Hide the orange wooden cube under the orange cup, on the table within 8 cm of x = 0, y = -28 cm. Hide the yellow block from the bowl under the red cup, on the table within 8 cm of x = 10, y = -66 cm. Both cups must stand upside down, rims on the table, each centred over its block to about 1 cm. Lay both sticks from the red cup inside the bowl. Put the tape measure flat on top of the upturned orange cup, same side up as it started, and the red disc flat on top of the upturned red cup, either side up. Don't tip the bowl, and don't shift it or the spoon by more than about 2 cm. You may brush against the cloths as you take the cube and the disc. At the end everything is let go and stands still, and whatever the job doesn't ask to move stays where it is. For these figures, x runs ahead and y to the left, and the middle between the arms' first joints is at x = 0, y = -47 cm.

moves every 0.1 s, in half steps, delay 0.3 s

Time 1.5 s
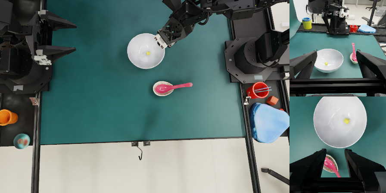C579 R513651326464593502573527562031 L449624315600506506507495400068

R461548520493538469500
R465540519496534476500
R476514514497520490500
R487492510498508499500
R490478510
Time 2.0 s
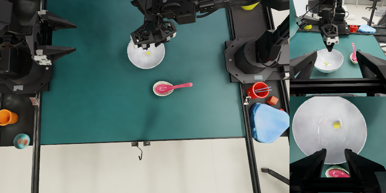C579 R505668329497600499595503531031 L449624315600506506507495400068

R493476509
R493476509
R494476508
R494480508
R496480505
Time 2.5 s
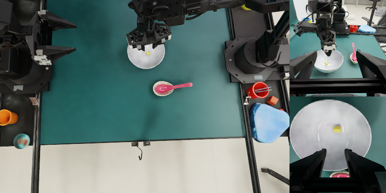C579 R503671330502600498597499526031 L449624315600506506507495400068

R498484503
R499488502
R500494500
hold
hold
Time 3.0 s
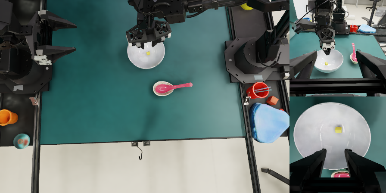C579 R503669331500600498597500525031 L449624315600506506507495400068

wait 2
R503518502
R503536505
R507558511
R513576513
R514580508499500494500
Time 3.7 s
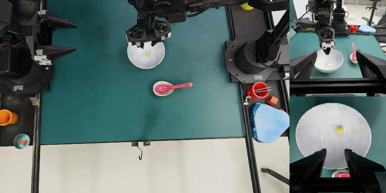C579 R502669331498600499597502525031 L449624315600506506507495400068

R513576505501500493500
R512566501501500493500
R513562500498500493500
R510556500499500494500
R506550499499500494500
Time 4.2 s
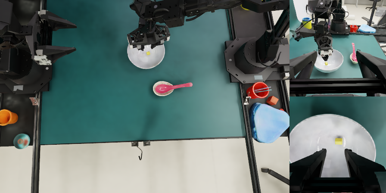C579 R502679333497600499597503524031 L449624315600506506507495400068

R508540499499500494500
R511528499499500494500
R511524499498500493500
R511522499498500493500
R511522499499500494500
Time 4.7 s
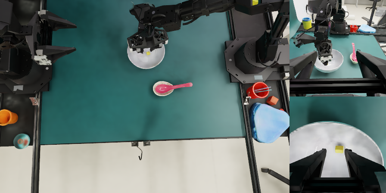C579 R501685333497600499597504524031 L449624315600506506507495400068

R511520499499500494500
R510516497
R507510498
R506508499
hold
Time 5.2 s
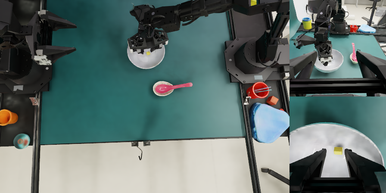C579 R502687333498600499597502524031 L449624315600506506507495400068

hold
hold
hold
R498500499500500500469
R500500500500500500469
R501500498500500500483
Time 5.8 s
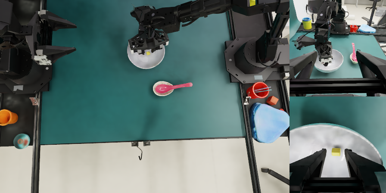C579 R503688333499600499597501524031 L449624315600506506507495400068

R500500500500500500487
R500500500500500500487
R500500500500500500487
R502482501
R506464502
R509440505
R508416506
R513408513501492506490
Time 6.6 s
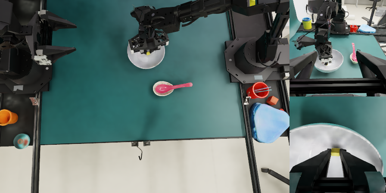C579 R504688333501600498597499524013 L449624315600506506507495400068

R517408514501484506490
R530424521501472506490
R541440522501460506490
R560462527502448504490
R568476530500438503490
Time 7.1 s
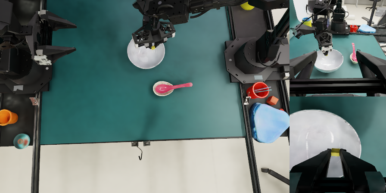C579 R508674334502600498595499532013 L449624315600506506507495400068

R571486530500432503490
R573490529500432503490
R572498528500438503490
R566506526500442503490
R557524524500456503490
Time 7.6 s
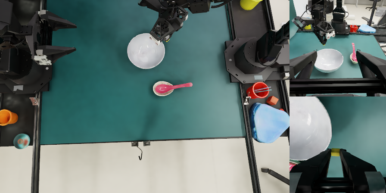C579 R522669340502600499569500573013 L449624315600506506507495400068

R550540521500466503490
R536556516500480503490
R529566512499492502490
R519566508
R516566505
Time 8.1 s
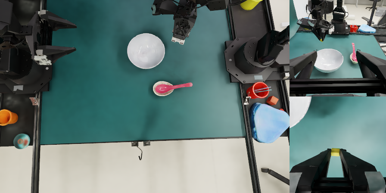C579 R536675345501600500535500594013 L449624315600506506507495400068

R509554502
R504542501
R503532500
R503526500
R503518500
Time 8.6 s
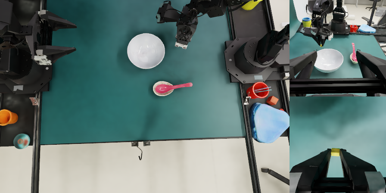C579 R540687347500600500532500595013 L449624315600506506507495400068

R503512500
R503508500
R503506500
R503504500
R503504500
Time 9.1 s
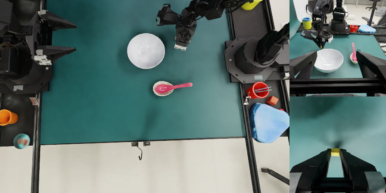C579 R540690347500600500532500595013 L449624315600506506507495400068

R502504501
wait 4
R500500500500500500518
R500500500500500500518
R500500500500500500514
hold
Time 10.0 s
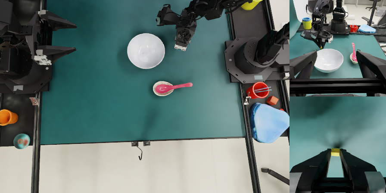C579 R540691347501600499533500594015 L449624315600506506507495400068

hold
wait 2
R500488500
R500474500
R504458495
R503446492502504501500
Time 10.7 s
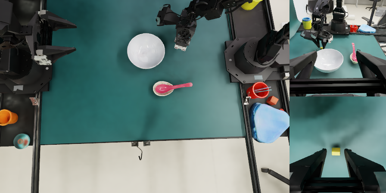C579 R540691347501600499533501594030 L449624315600506506507495400068

R515444474501510498500
R527446455501514493500
R549456427501516488500
R570468407502518484500
R581476393504514485500
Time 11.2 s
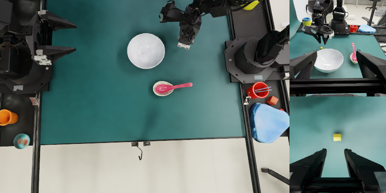C579 R544683344504600498538500592030 L449624315600506506507495400068

R587480385507508485500
R593480385510500490500
R596480387511492493500
R601482396511482499500
R608482401512474501500
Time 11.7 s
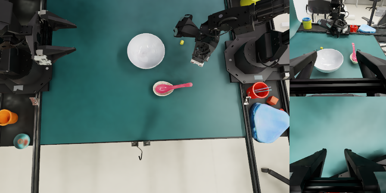C579 R560677322514599499550493586030 L449624315600506506507495400068

R613482411508464506500
R620482421504458508500
R626480439499452512500
R632480451494446511500
R627480467491444508500
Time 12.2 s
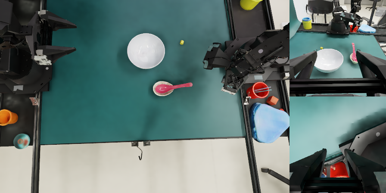C579 R583673299512599507537489592030 L449624315600506506507495400068

R619482481491446508500
R602484493491454505500
R587486499492458504500
R547492501496476502500
R518496499499490502500
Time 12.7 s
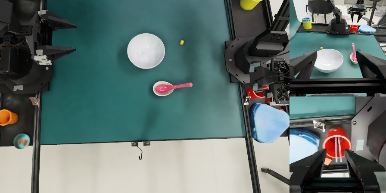C579 R611668290503600502500498600030 L449624315600506506507495400068

R501496496
R500498497
hold
hold
hold
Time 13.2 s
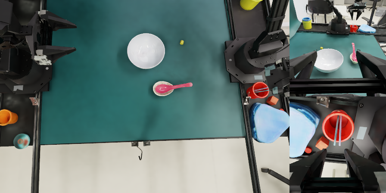C579 R619667290503600499487501599030 L449624315600506506507495400068

hold
hold
hold
hold
hold
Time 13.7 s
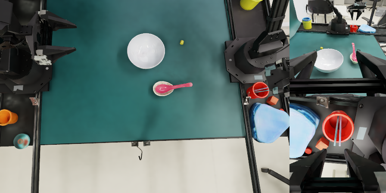C579 R619667290502600499487501599030 L449624315600506506507495400068

hold
R502510504500502500500
R504522508499506502500
R504536511
R502544514502502501500
R499544512
R497544510
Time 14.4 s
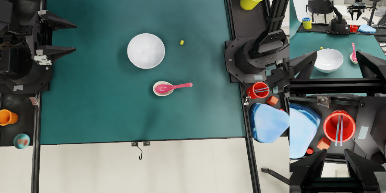C579 R620668290502600498489502599030 L449624315600506506507495400068

R498540509
R498534506
R498522506
R497514508
R495510509
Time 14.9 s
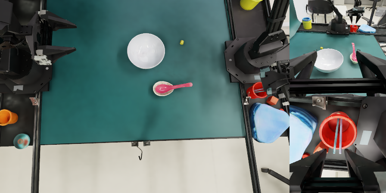C579 R620676290502600498489502599030 L449624315600506506507495400068

R497510510
R497508510
R497508510
R497506508
R498504503
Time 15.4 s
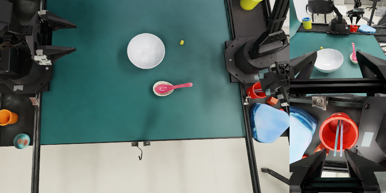C579 R620677290502600498489502599030 L449624315600506506507495400068

hold
hold
hold
R499500502500502500469
R500500500500502500469
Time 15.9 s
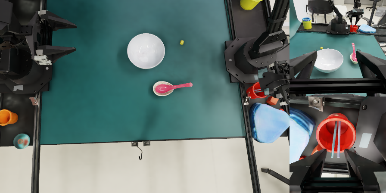C579 R620678291501600499489502599030 L449624315600506506507495400068

R500500500500500500483
R500500500500500500494
R500500500500500500494
R500500500500500500494
R504482501
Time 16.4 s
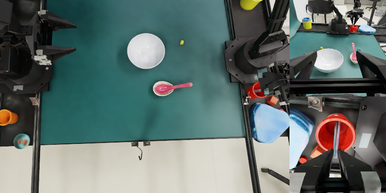C579 R620678291501600499489501599006 L449624315600506506507495400068

R509464502
R516438500
R521424496
R522412494498498499494
R522406492
R499416489497508498494
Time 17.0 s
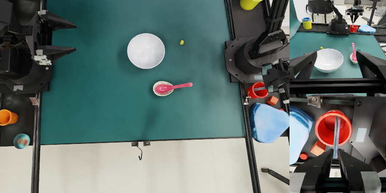C579 R621672292501600500491500600007 L449624315600506506507495400068

R478426483497518498494
R439446478497532498494
R412462477497540498494
R378478481493548499494
R359488489492552501494
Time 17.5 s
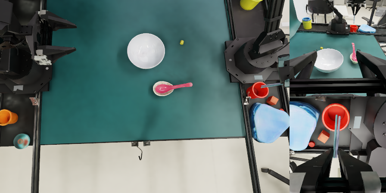C579 R620657291501600500498500600007 L449624315600506506507495400068

R351494505490548503494
R350498517488544506494
R352500534489534511494
R352500547488528516494
R355500559491518521494
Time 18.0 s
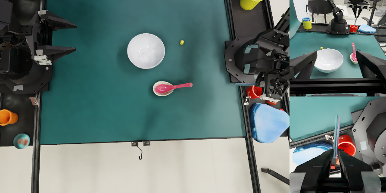C579 R592655290501600497532503595007 L449624315600506506507495400068

R357500566493512525494
R359498573498504532494
R360500578501498534494
R358498582508488539494
R358498584512482543494
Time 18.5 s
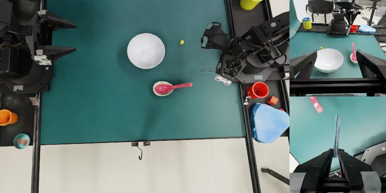C579 R561657303488599493546512588007 L449624315600506506507495400068

R356498578518474545494
R355498572523468546494
R364508556524468541494
R376516545522472540494
R401528526517478531494
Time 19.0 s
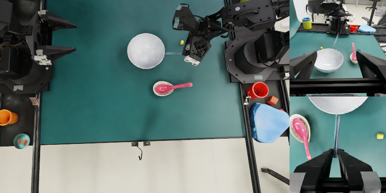C579 R532661322464593499529512595007 L449624315600506506507495400068

R418534517513486525494
R444534507506492518494
R459534504503498512494
R473526502500500510494
R483520499499500507494
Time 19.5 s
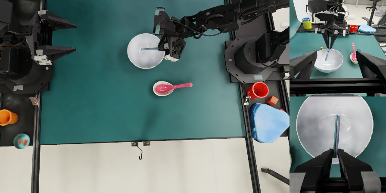C579 R511672330448585503508502600007 L449624315600506506507495400068

R490512500499502507494
R492506501499502507494
R493496499501500506494
R493490499
R493484499499500507494
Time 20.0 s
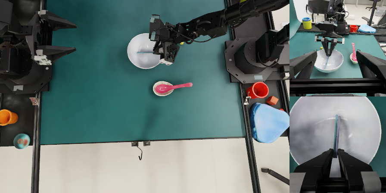C579 R508680330446584503508501600007 L449624315600506506507495400068

R491484498499500507494
R492482501499502507494
R492482501501502506494
R494484501
R493486499
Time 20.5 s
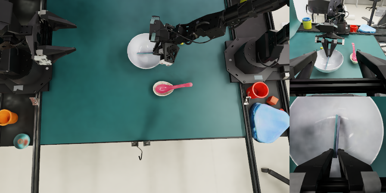C579 R508681330445584503507502600007 L449624315600506506507495400068

R494488498
R496490499
R497494498
R497496498
hold
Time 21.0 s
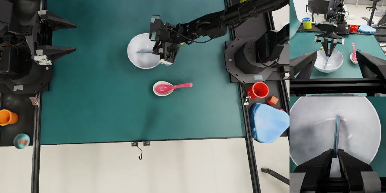C579 R507680330444583503508501600007 L449624315600506506507495400068

hold
hold
hold
hold
hold
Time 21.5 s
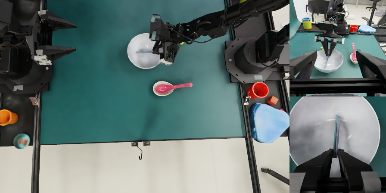C579 R507679330444583503508501600007 L449624315600506506507495400068

hold
hold
hold
R500500500500500500520
R500502500500500500520
R500500500500500500514
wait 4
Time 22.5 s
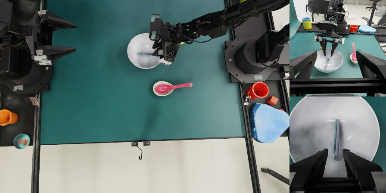C579 R507679330444583504508501600025 L449624315600506506507495400068

R504488498
R508476499
R517462495498498499500
R525458491500498497500
R547460479499494489500
R564466464498490483500
R591482442497484472500
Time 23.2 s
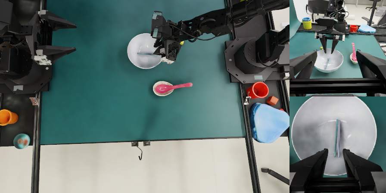C579 R509674330444583503508502600025 L449624315600506506507495400068

R611496429496480466500
R625506418498474463500
R632512413501470460500
R637514412502464461500
R639514416506460464500
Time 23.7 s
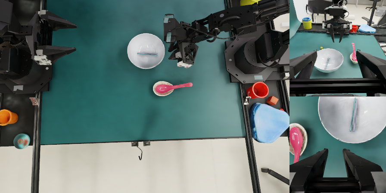C579 R525666319456590496498504600025 L449624315600506506507495400068

R643514424509454466500
R645514428512448469500
R646514439514442473500
R649514446516438477500
R648514461518434481500
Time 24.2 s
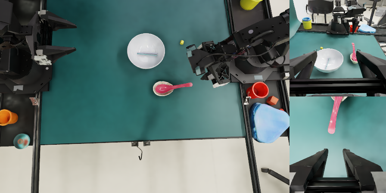C579 R554666299480597489469505595025 L449624315600506506507495400068

R647514471518428484500
R641516486520426488500
R635516496519424492500
R625516509517424495500
R618516518515422497500
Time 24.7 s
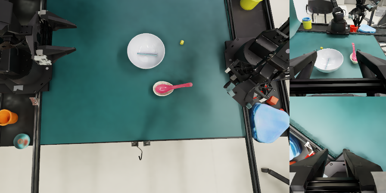C579 R588666286498600492423504564025 L449624315600506506507495400068

R603516524513428500500
R592516529512432501500
R572516531510444503500
R558516530509454505500
R531514522509474505500
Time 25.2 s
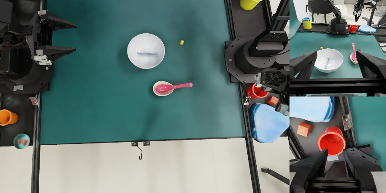C579 R612666287502600495401503517025 L449624315600506506507495400068

R510514516509488505500
R496514512509498505500
R494514511509500505500
R494514511509500505500
R494514511509500505500
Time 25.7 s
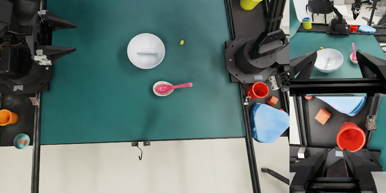C579 R622666290502600496400502491025 L449624315600506506507495400068

R495512509508500503500
R498508506
R499504502
hold
hold
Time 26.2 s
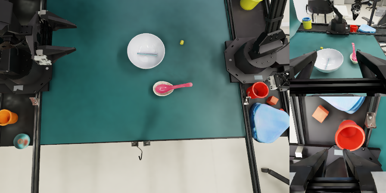C579 R621667291501600499400501491025 L449624315600506506507495400068

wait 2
R500518500
R500534500
R500548500
R498552499
R498548499
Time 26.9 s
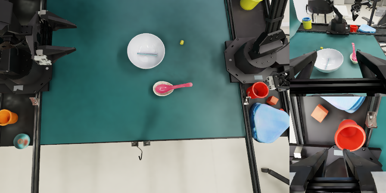C579 R621670291500600500400500491025 L449624315600506506507495400068

R498544499
R500536497
R501530496
R500518497
R500506497
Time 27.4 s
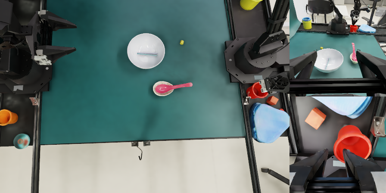C579 R621680291500600500400500491025 L449624315600506506507495400068

hold
hold
hold
R498500499501502498475
R500500500501502498475
R500500500500502500488
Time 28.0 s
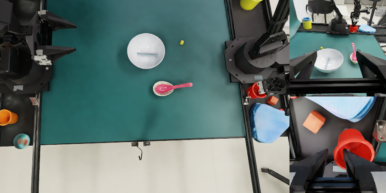C579 R622683291500600500400500491025 L449624315600506506507495400068

R500500500500500500494
R500500500500500500494
R500500500500500500494
R500482500
R500466500
R500444497
R502430491
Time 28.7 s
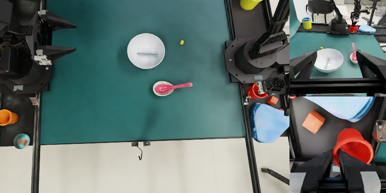C579 R621683291500600501400500491006 L449624315600506506507495400068

R492424481491510498495
R483426474490516497495
R462436460484532498495
R445448450480542497495
R420460440472552501495
